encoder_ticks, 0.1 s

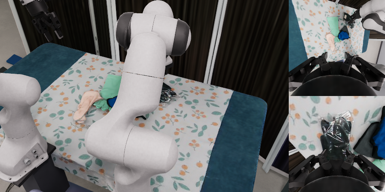R joints 12 39 9 -103 -9 140 98, 610 -26 36, -2 0 -100, -88 47 1, 69. L joints 21 -34 4 -142 -20 97 -16, 327 312 359, 0 -43 -90, 0 -90 43, 63. Camera -383 -504 938, 65 36 -67, 48 -88 -1
2180,2491,2150,880,1951,3638,3165,69,2289,1662,2099,431,1817,3148,1869,63

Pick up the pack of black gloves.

2178,2498,2150,867,1948,3673,3161,69,2289,1662,2099,431,1817,3148,1869,63
